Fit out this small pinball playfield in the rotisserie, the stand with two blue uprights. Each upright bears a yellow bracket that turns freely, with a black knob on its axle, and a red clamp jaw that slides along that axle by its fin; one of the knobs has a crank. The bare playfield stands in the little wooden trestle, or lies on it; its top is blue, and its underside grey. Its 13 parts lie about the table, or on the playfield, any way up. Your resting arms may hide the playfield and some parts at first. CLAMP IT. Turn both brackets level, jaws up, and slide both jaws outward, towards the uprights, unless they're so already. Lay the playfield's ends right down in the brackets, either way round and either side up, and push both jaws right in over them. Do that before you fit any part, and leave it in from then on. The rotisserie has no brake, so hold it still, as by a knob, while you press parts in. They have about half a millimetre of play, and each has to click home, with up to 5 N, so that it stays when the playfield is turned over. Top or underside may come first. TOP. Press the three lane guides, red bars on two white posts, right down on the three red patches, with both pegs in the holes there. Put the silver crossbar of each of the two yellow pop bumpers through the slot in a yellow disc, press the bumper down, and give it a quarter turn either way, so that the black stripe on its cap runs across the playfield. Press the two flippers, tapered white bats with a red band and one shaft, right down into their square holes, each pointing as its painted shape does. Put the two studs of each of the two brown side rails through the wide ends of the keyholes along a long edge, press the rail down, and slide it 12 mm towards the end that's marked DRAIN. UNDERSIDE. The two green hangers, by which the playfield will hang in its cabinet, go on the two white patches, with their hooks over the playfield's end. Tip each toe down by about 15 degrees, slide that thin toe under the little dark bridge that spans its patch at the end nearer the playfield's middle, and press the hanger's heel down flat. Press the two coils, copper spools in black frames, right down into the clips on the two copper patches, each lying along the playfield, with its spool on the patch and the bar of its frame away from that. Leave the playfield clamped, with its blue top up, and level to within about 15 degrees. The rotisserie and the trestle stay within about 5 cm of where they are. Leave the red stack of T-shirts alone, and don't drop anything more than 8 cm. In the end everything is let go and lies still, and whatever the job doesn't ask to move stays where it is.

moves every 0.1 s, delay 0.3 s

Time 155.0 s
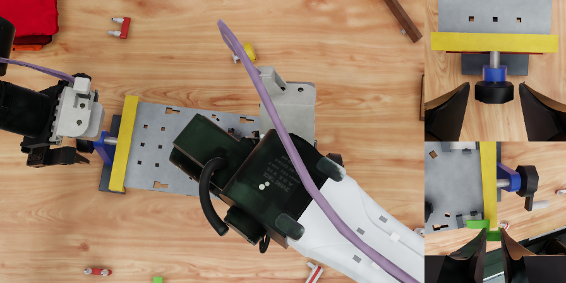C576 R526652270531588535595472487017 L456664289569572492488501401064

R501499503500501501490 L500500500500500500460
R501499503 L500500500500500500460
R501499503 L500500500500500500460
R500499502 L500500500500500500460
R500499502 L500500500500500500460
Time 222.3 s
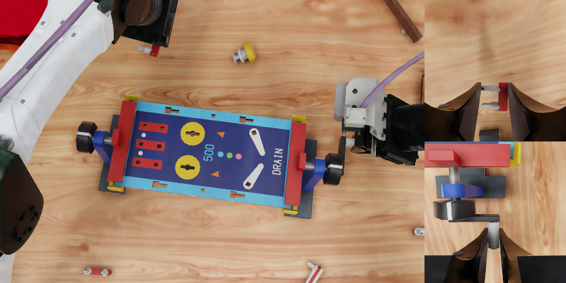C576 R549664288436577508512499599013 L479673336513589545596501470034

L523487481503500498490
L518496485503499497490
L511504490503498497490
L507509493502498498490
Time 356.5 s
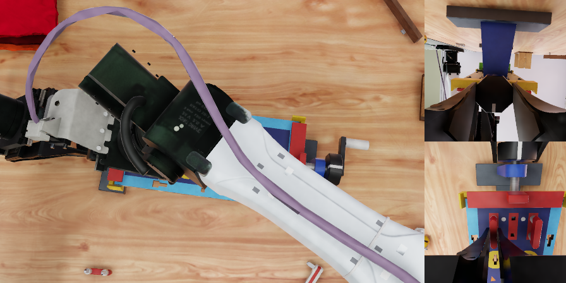C576 R474656281450587504513502599009 L454666290569571487513505599044

R508516496496501495492
R508515496496501495492
R507515496496501495492
R507515496496501495492
R507515496496501495492
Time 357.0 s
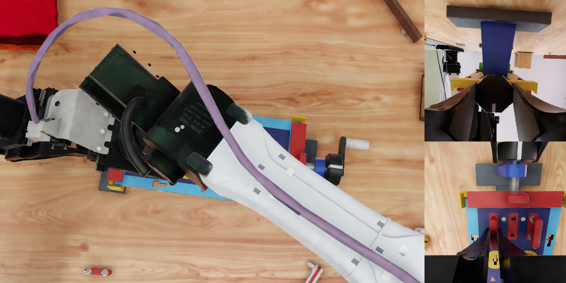C576 R474656281450587504513502599008 L454666290569571487513505599044

R508515496496501495492
R507515496496501495492
R506511497497500496492
R504506499497500498492
R502502500498500499492
R500498501498500501492
R500498501498500500516
R500498501498500500516
R500498501498500500515
R497496503
R495493505501500504500
R494492506501500504500
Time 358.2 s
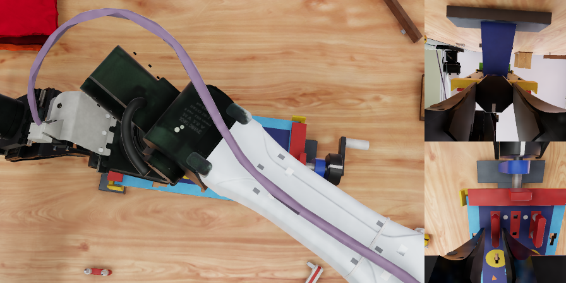C576 R475658280453588502513504599023 L454666290569571487513505599044

R493491505501500504500
R492484504501499504500
R494479502501499503500
R498474500 L500500500500500500521
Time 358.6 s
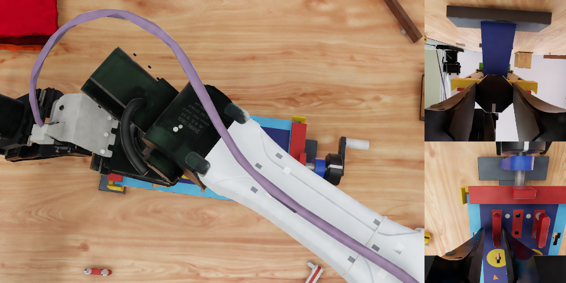C576 R474657280452588503513504599023 L454666290569571487513505599044

R502473498 L500500501500500500521
R503470494 L489489503500500500520
R503468491497499497500 L478478504
R499483477497499494500 L471471505503502501500
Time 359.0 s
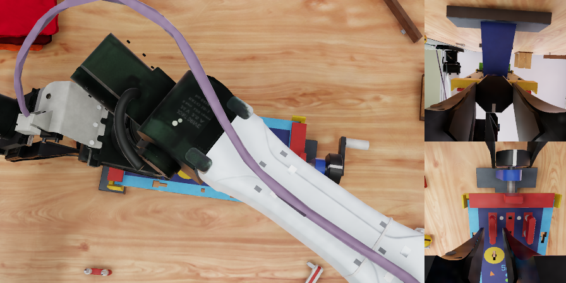C576 R472648282448585505512501599023 L454665290570571487513505599063

R495500464496499491500 L466470502505504502500
R494516456495499488500 L469476496504505503500
R490523453497499487500 L475483491506509505500
R490528459498501487500 L479488490509511506500
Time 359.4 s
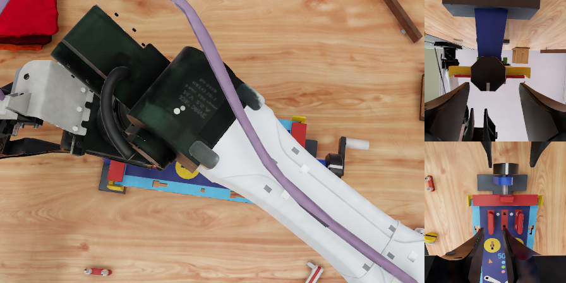C576 R470640280448585505511501599023 L449658294570571491512500599064

R492531465499502488500 L481490490512512507500
R493537467499503488500 L480490491515512508500
R493542469500503488500 L480489493517512509500
R490543472501503490500 L480490494517511509500
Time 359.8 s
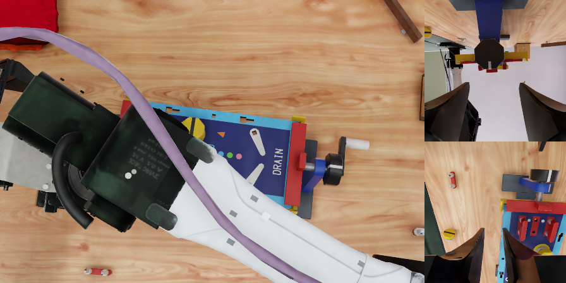C576 R464645264456590500506503600023 L444652293568573492519493598064

R487543475502503491500 L480492495517512510500
R487543476502503492500 L479493496517512510500
R487542478503503493500 L479494497517512511500
R488543477503503493500 L478493498517512512500
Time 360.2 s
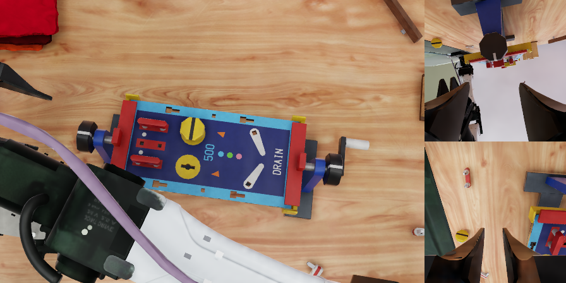C576 R462655254464593499505503600023 L441648292564577497527481594064

R488543476503503493500 L478493498517512512500
R488543476503503493500 L478493499517512512500
R493533484502503495500 L475491499518513514460
R499522493502503496500 L473490499520514517460
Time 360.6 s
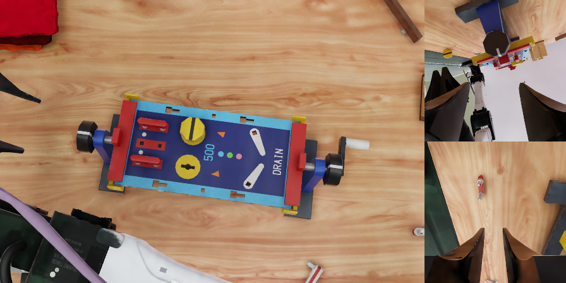C576 R458665246470595499504503600023 L438645291559581503537470588064

R503511501502503498500 L471488500522515519470
R503505504503503499500 L470487499522516520500
R504505504503503498500 L469487501523516520500
R504505503503503498500 L468489502522516521500
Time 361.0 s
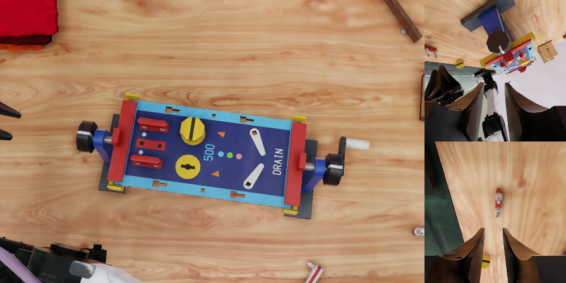C576 R455672240473596498504503600023 L433640289551586511551460576025

R504504503502502498500 L468490502522516521500
R503502502 L467489505523517522500
R502500502 L466487507524517522500
L466487508524516522500
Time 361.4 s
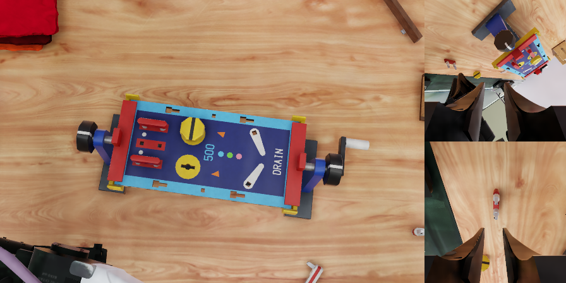C576 R456674241474597501506501600023 L429636287542589519564456563024

L465486510524516523500
R499497499 L465485510524516523500
R499497499 L465486510524516524500
R499497499 L464486511523515525500
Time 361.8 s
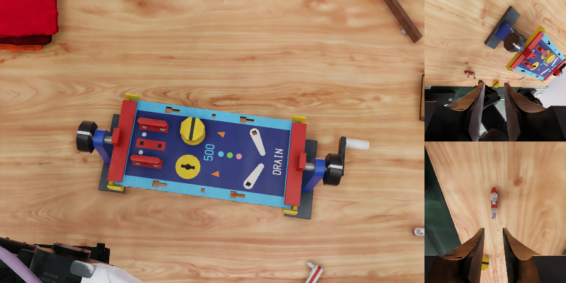C576 R456674242475597501506500600023 L423631285532589532580457542024

R499497500 L464486511522514527500
R499497500 L464488510520513528500
R499497500 L465490510517511527500
R499497500 L466491511515510525500
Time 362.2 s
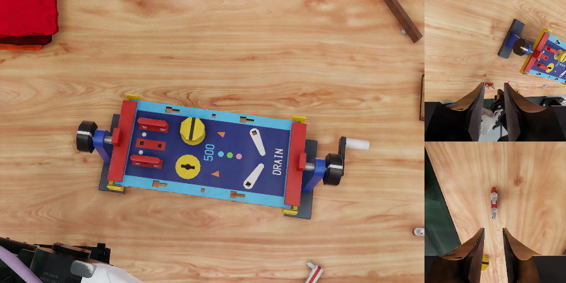C576 R456674242475597501506500600023 L418625285523586545590463524024

R499497500 L467493513513508523500
R499497500 L471497513510505518500
R499497500 L474498513509504517500
R499497500 L475497513509503516500
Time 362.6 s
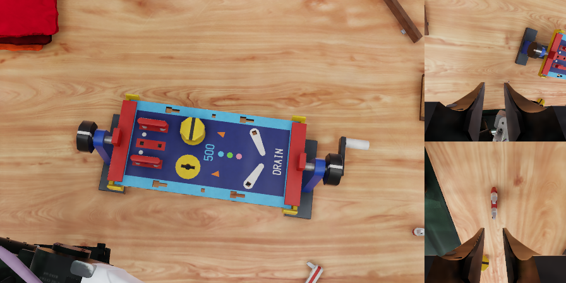C576 R456674242475597501506500600023 L413621284513583555597479509024

R499497500 L475495513509503516500
R499497500 L475493512510503516500
R499497500 L474493512510503516500
R499497500 L476495512508501514500
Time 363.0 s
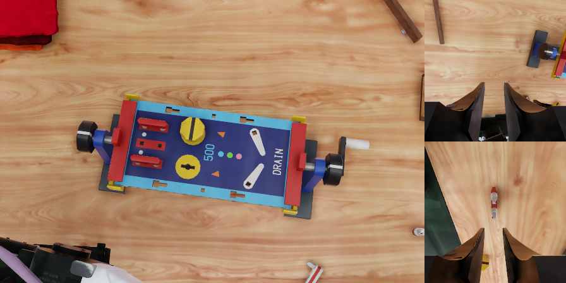C576 R456674242475597501506500600023 L411620284509581558599487503024

R500498500 L478497513507500512500
L480499514505499510500
L481500514504499508500
L482500513504499508500
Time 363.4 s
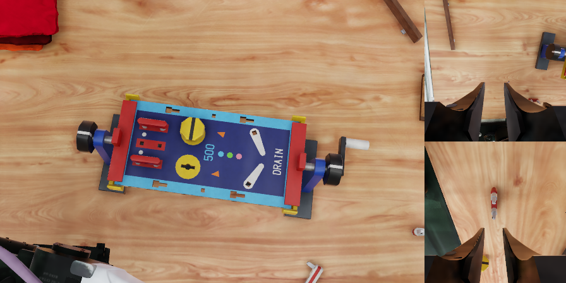C576 R456674242475597502506500600023 L409618283506579562600493500024

L483500513504498507500
L485500512504498506500
L489500510503499504500
L493500508502499503500
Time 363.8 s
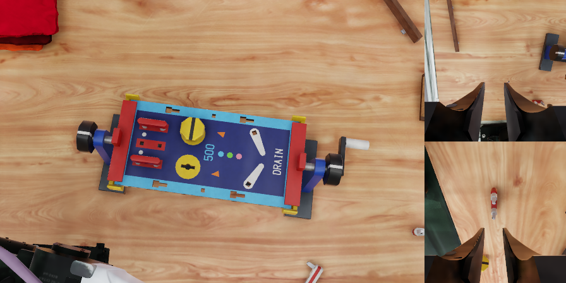C576 R456674242475597502506500600023 L408618284503578563600496500024

L496500505
L499501503
L501502501
L502501500
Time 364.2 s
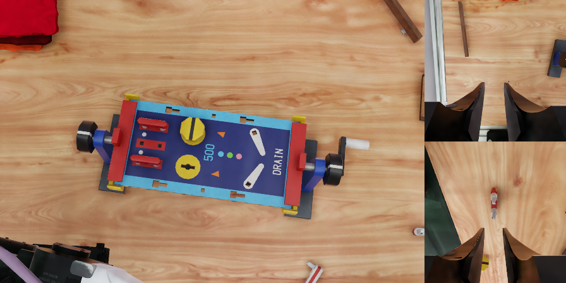C576 R456674242475597502506500600023 L404618287499576565600501501024

L502501499
L502500499
R501502500 L502500499
R501502500 L502500499
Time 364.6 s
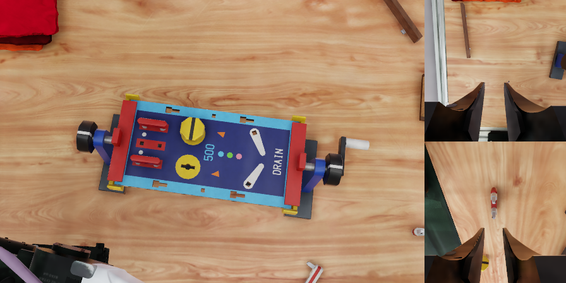C576 R456673242474597502506500600023 L404618287499576565600501501024

R501502500 L502500499
L502500499
L502500499
L502500499
R500508500
R500513500500500501500
R500515501
R496512502
R491505503501501505500
R489503503501500505500
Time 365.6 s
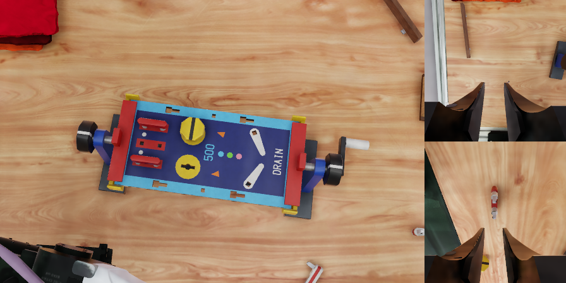C576 R459678241478597501506501600023 L404619287499576565600501501024

R491506502501500504500
R492506502501500503500
R493509502
R494507502
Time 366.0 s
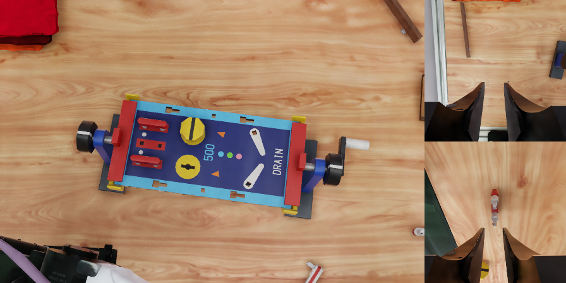C576 R457680241476597501506500600023 L404619287499577564600501501024

R495506502
R495505501
R496504501
R496504501
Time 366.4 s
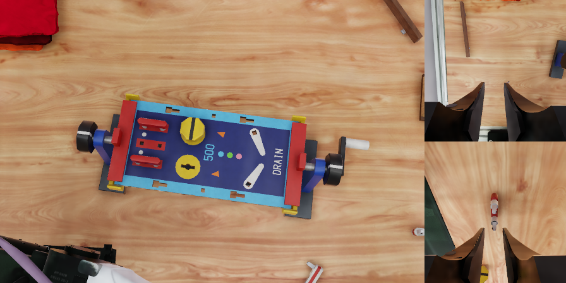C576 R457681242474597502506500600023 L404619287499577564600500501024

R497504501
R497504501
R498504500
R499504500
